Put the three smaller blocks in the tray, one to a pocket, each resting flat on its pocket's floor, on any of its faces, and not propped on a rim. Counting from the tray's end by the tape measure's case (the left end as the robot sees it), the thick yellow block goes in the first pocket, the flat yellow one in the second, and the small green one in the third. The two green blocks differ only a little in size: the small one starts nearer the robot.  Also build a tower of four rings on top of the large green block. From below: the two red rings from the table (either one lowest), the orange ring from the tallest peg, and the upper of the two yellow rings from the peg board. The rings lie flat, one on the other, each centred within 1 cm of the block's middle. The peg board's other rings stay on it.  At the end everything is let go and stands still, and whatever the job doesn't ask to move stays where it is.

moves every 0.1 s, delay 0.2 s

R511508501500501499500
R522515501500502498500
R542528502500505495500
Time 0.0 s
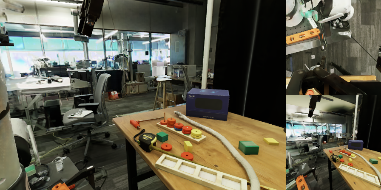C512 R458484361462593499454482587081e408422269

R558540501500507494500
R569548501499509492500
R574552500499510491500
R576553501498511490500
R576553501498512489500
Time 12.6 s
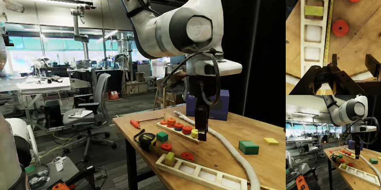C512 R546554354504600502540497591049e461417310

R585514530498487504500
R585512531498488504500
R585512531499488504500
R583512531499489504500
R580513531499489504500
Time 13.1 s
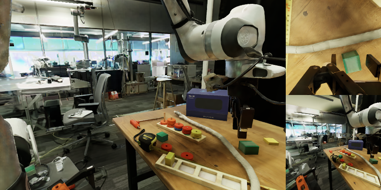C512 R579557363503600501524499597051e484432319

R571515530499491504500
R563516529500492504500
R548520525500495504500
R536522522500496503500
R521517518500498503500
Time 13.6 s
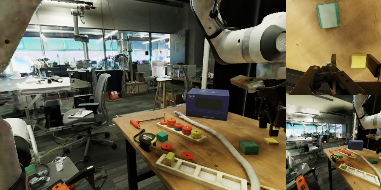C512 R602561369503600500516500599051e498447324

R510511515500498503500
R502504512500498503500
R498499510500499503500
R495498509500499504500
R494498508500499504500
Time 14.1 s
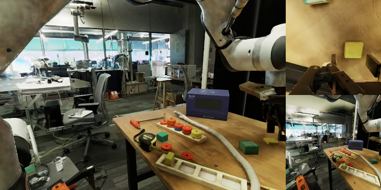C512 R609565371503600500515500599051e504457327

R494500508501499503500
R496501508
R497502505
R498502503
R499501502
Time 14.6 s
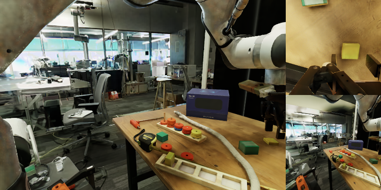C512 R607565373500600500514500599051e504458327

R499500500
hold
hold
hold
hold
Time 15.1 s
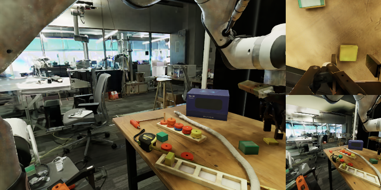C512 R607565373499600500514500599051e504458327

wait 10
R499503500500501500500
R499507500
R499510500500502500500
R499512500500503500500
R500514501500503499500
R501515502
R502515502
R502513503500502498490
R503510503500502498490
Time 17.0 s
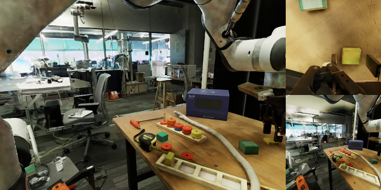C512 R606568373498600500515500599050e505459327

R503508503500502498493
R503506503
R503506503
R503506503
R502506503
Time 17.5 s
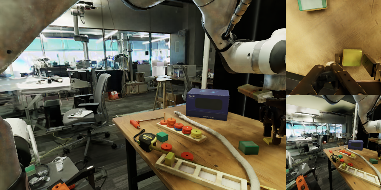C512 R606569373499600501515500599041e505459327

R502505502
R501503501
hold
R501499499499501500460
R501498499499500500460
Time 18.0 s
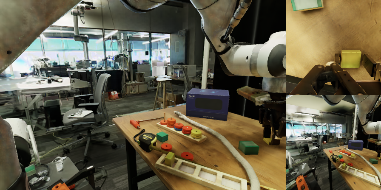C512 R607571374500600501516499599041e505460328

R501498500499500500462
R501498500500500500469
R501498500500500500469
R501499500500500500469
hold
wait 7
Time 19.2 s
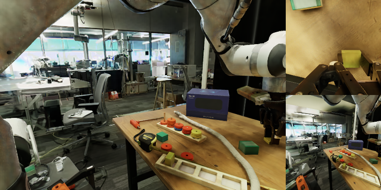C512 R607570374501600500517499599032e504458328

R498488499499498501490
R497475498499496501490
R482463492499490501490
R467455486500484501490
R442462477500476501490
R422472469500471502490
R409485463500466501490
R402494460500464501490
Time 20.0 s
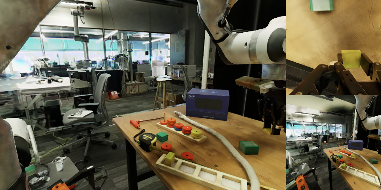C512 R600559371500600500500500600032e498448325

R399499459501462500490
R399499459501460499490
R401498459501460499490
R403497459501460498490
R406496460501462498490
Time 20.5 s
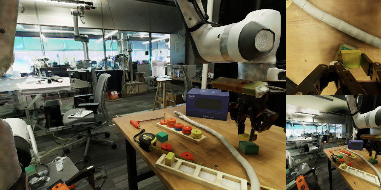C512 R570560359497600499457500590032e483429316

R408496460502463497490
R415497463502468497490
R421498466502472497490
R433500471502478497490
R443503476503483497490
